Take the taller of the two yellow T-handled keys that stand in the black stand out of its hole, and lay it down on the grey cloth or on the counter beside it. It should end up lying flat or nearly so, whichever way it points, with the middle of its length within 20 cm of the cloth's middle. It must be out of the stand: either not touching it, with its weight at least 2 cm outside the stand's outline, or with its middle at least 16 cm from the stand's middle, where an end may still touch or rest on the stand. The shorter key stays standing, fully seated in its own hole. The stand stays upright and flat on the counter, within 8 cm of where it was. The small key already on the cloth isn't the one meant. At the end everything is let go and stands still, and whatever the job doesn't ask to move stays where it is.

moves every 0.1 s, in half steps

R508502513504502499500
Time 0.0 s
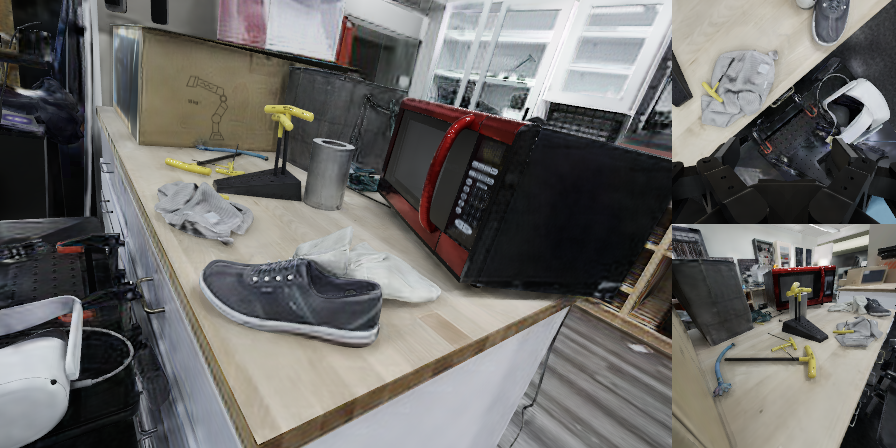C521 R432492380503600501491501400085

R514504528508504499500
R534510564518508499500
R548514594526510498500
R568520631536514497500
R580524658544516496500
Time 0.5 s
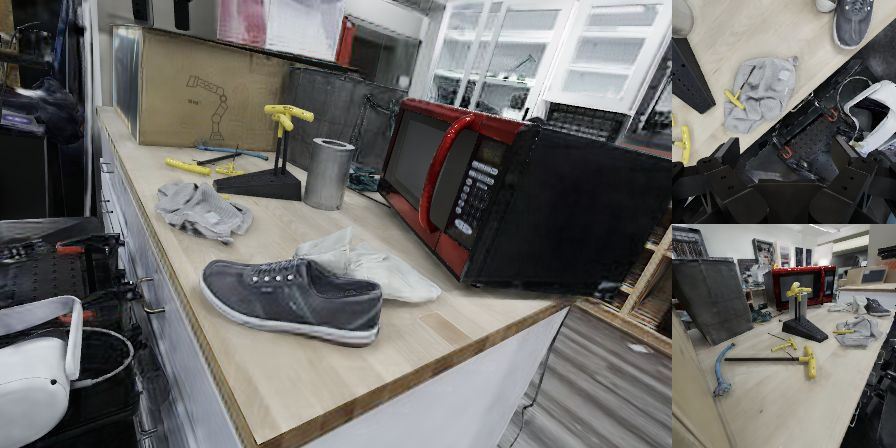C521 R438493390505599511487511402085

R591528677550518497500
R595530688552520496500
R598532694554520498500
R598534696554522498500
R598534696556522498500
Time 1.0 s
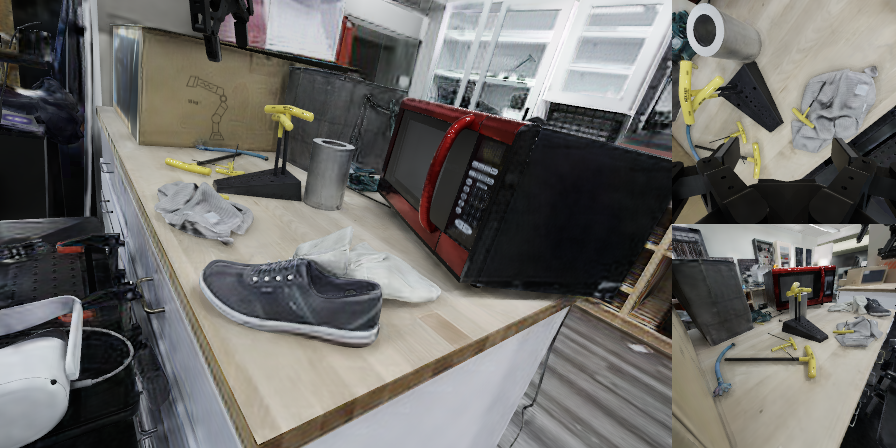C521 R453496418510593536477538410085

R598536696556522498500
R593536688552520498500
R587534679550518499500
R574532655544516497500
R562528634538514498500
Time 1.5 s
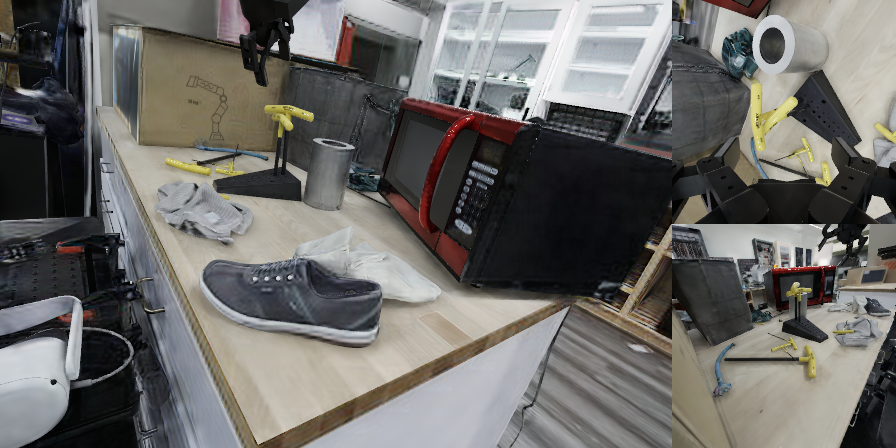C521 R468500445517579558470561427085

R546524602528510500500
R534520578522508501500
R520516550514504500500
R513512530508502501500
R507508517
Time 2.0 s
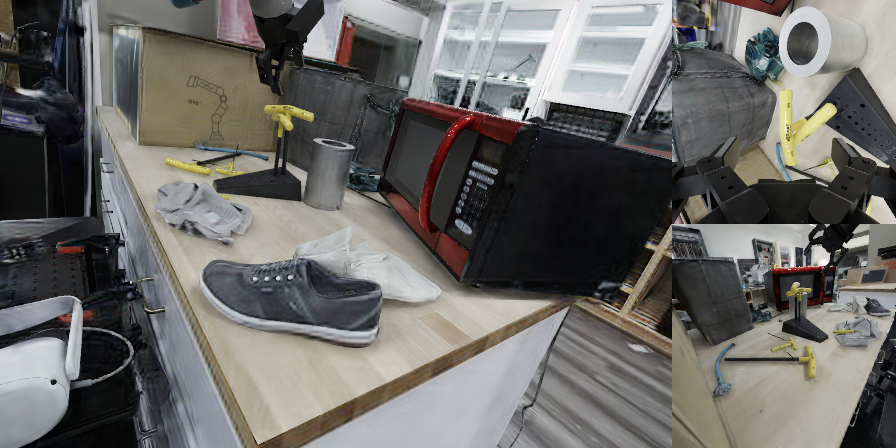C521 R473502456520572566468569435085

R501506510
R501504504
R498504502
R498504502
hold
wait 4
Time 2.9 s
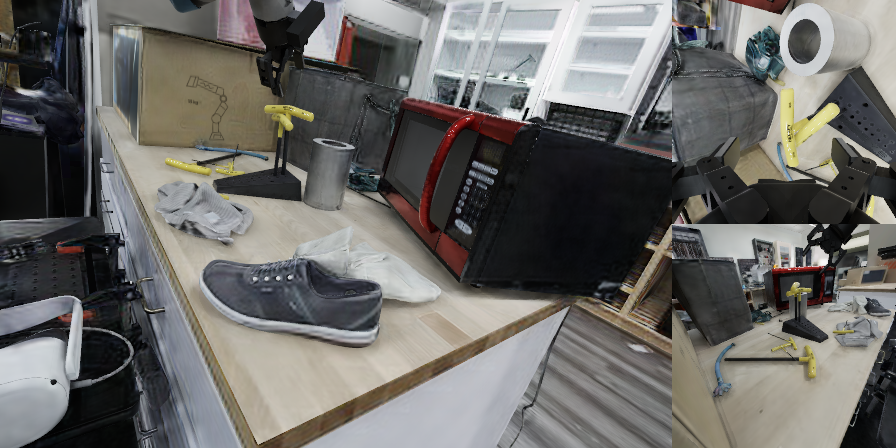C521 R473503457520572567467569435085

R510510502500500500460
R521520507500500500460
R539542520500502502460
R557558532
R559570544498502502467
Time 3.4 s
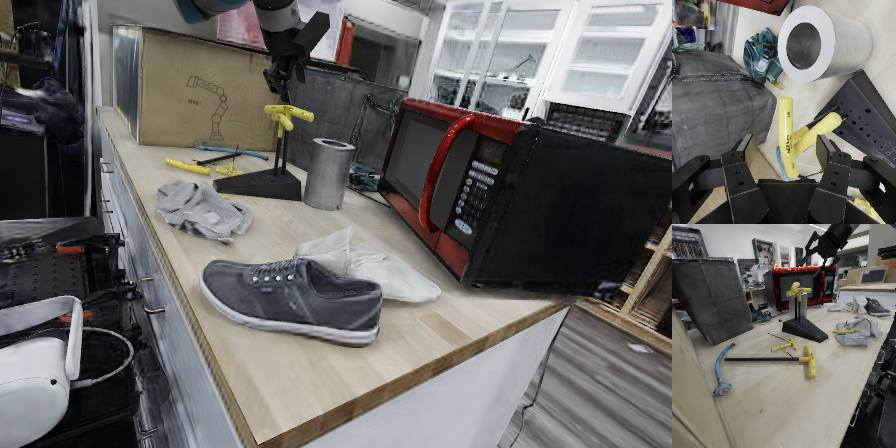C521 R477507459520572566467569435051

R556576552498500502480
R544568550498500500493
R531560548500500500493
R522548541
R515538534
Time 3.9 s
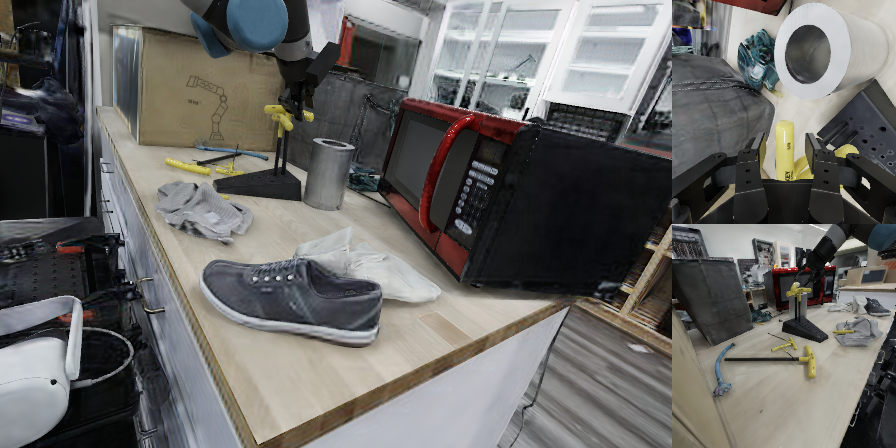C521 R483517466519573566466568435038

R509524523
R506514515
R505506507
R505502503
hold
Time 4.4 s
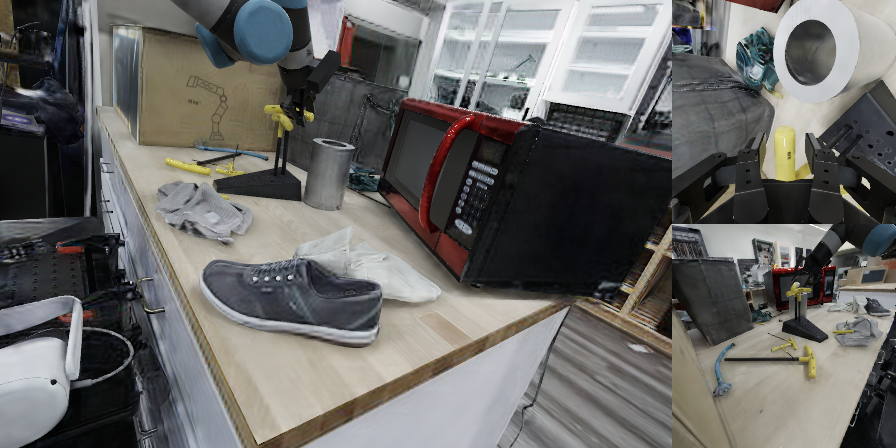C521 R484520469519572566466568435038

hold
hold
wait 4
R500498500500500500462
R500498502500500500462
R500496502500500500462
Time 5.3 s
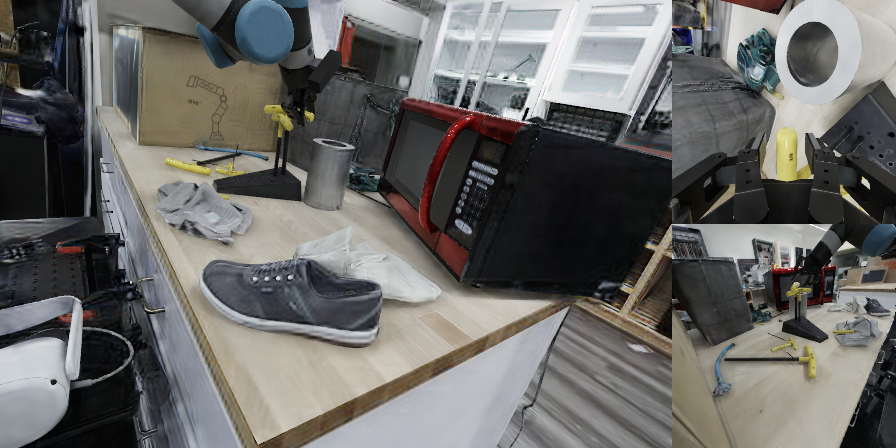C521 R484520469520572566466568435031

hold
R498498502500500500476
R498498500500500500481
R498498500500500500481
R498498500500500500481
R498482500
R498468500
R498440500
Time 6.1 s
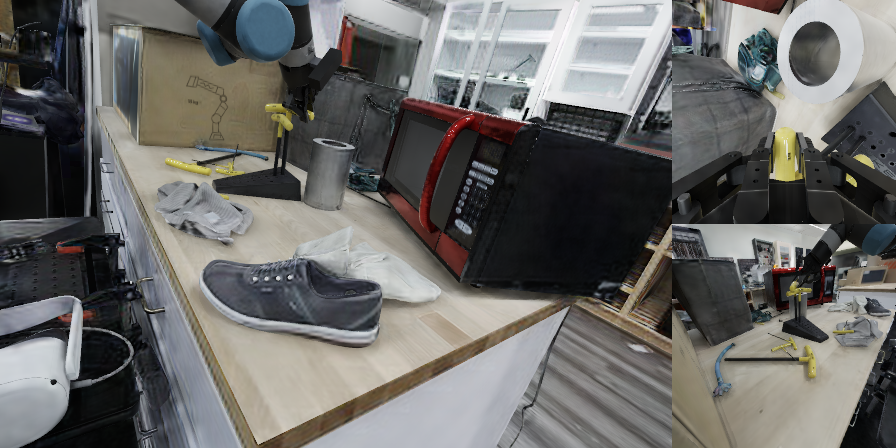C521 R484518469519573566466568435019

R498416500
R500402500
R502394502
R507406503
R509422503
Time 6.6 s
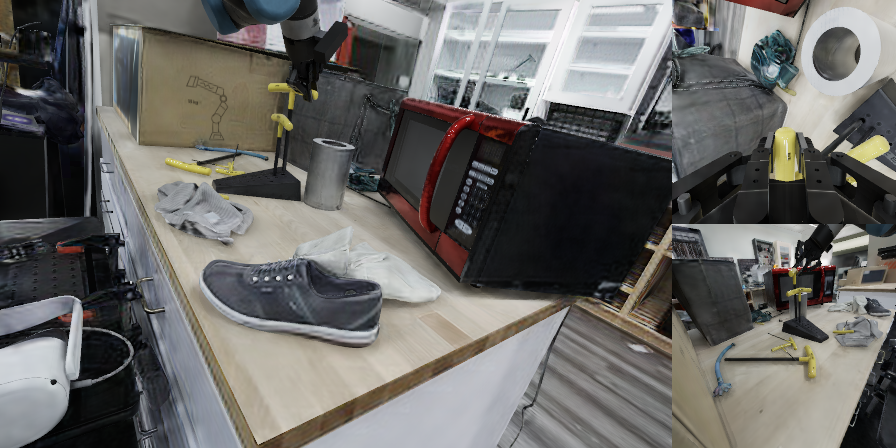C521 R485506469519573566466568435019

R507444503
R504464501
R502476500
R500484500
R500488498
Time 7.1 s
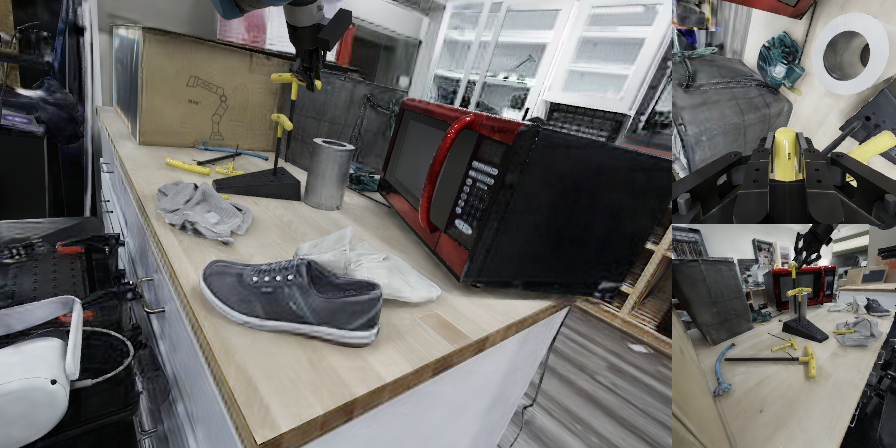C521 R485501470519573566466568435019

R500490498
R500492498
R500494498
hold
hold
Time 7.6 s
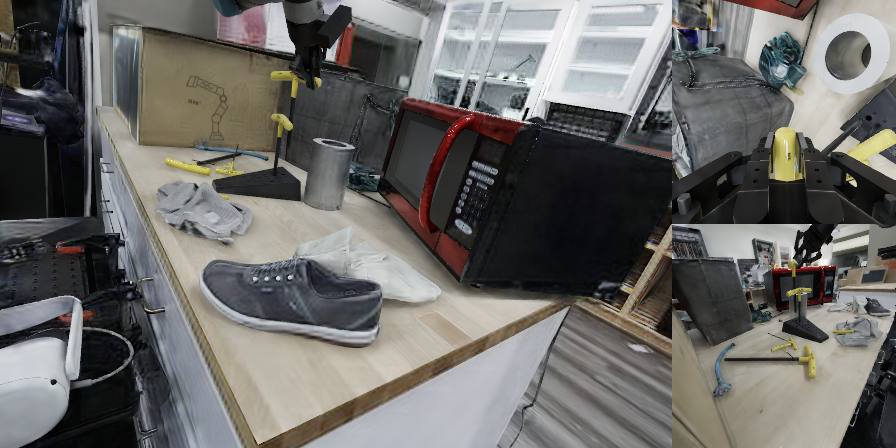C521 R485500470520572566466568435019

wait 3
R510494497499504504490
R519486491497508509490
R541468480495516519490
R564452468492524527490
R586438453489534538490
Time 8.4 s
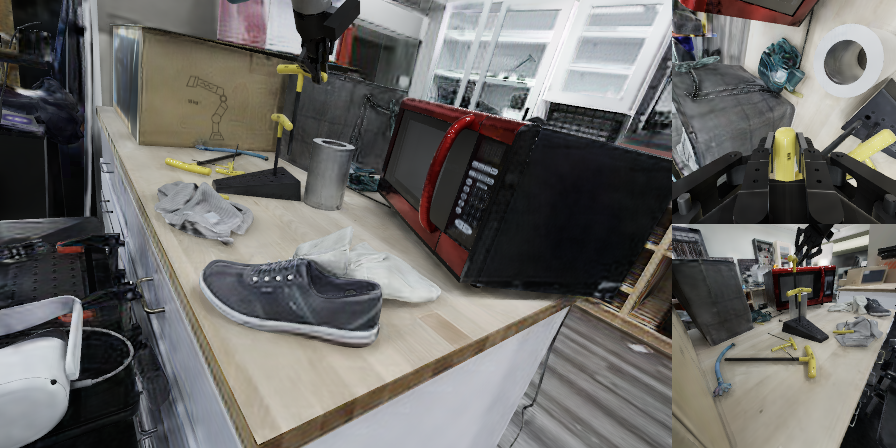C521 R489496467519574564459565436019

R601428443488540544490
R607428433485546551490
R610430427484550555490
R605446418483554559490
R600462410483558563490
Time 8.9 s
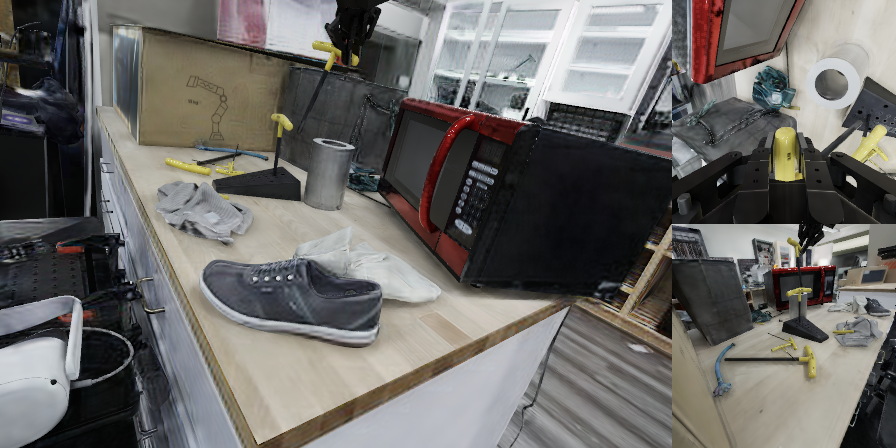C521 R505484457512583555430546446019

R585490404481562565490
R572514400482564569490
R549546398480564570490
R533570398480562570490
R512596401482560567490
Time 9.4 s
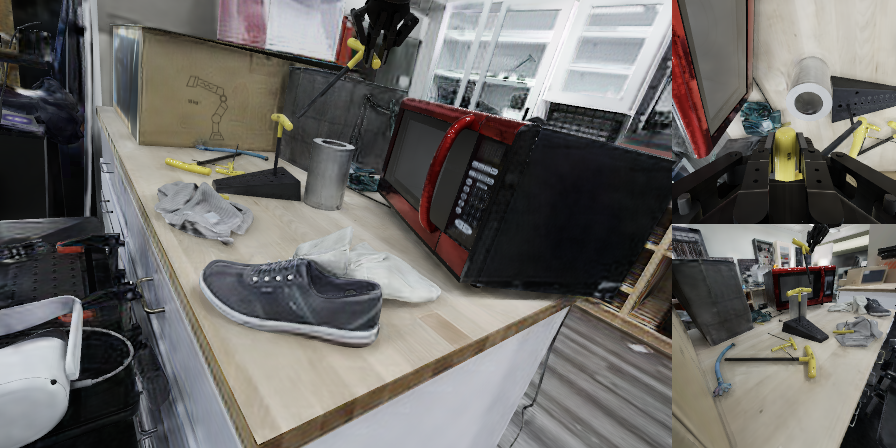C521 R515486443498589545405513470019

R496612406481558563490
R481628412483556559490
R467640416484552557490
R456650420484550557490
R448652421486548555490
